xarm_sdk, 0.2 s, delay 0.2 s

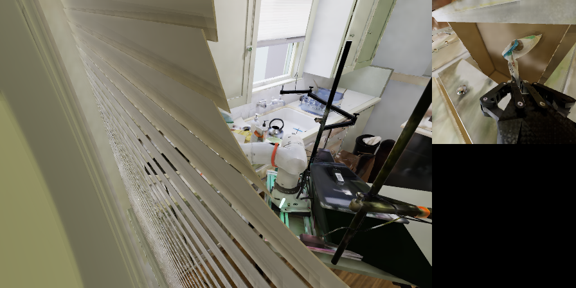R 204 -197 -405, -1 -80 -60, 62 46 -63, 11. Camera 178 866 938, 20 -81 -56, -97 -24 0
arm.set_servo_cartesian([204.3, -196.5, -405.5, -133.5, 29.4, 154.2])
arm.set_gripper_position(108)

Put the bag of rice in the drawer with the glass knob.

arm.set_servo_cartesian([209.6, -191.1, -411.4, -135.4, 29.4, 152.9])
arm.set_gripper_position(2)
